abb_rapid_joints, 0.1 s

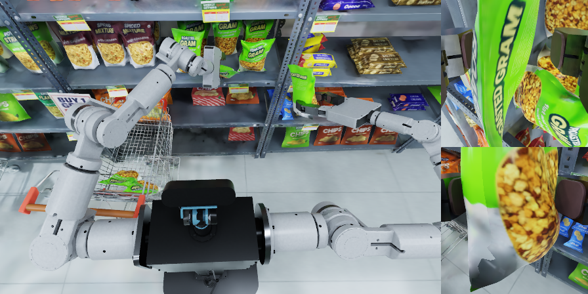R joints 43 -1 142 100 -54 42 -34, 570 -454 107, 72 50 -48, 50 -85 -14, 68. L joints 149 -113 -114 -28 25 -45 63, 784 -86 101, 71 -22 -67, 66 -11 74, 87. Camera -146 -30 928, 51 -3 -86, -4 -100 1
T_ROB_R: MoveAbsJ [43.1,-1.3,141.9,99.5,-54.4,42.2,-34.2], vmax, fine, tool0;
T_ROB_R: g_MoveTo 68.4;
T_ROB_L: MoveAbsJ [148.6,-112.5,-114.5,-27.5,24.7,-44.9,63.3], vmax, fine, tool0;
T_ROB_L: g_MoveTo 87.2;

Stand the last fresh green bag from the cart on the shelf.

T_ROB_R: MoveAbsJ [43.1,-1.4,141.9,99.8,-54.3,42.0,-34.2], vmax, fine, tool0;
T_ROB_R: g_MoveTo 55.2;
T_ROB_L: MoveAbsJ [149.1,-112.8,-114.9,-24.0,24.3,-47.8,64.7], vmax, fine, tool0;
T_ROB_L: g_MoveTo 101.9;
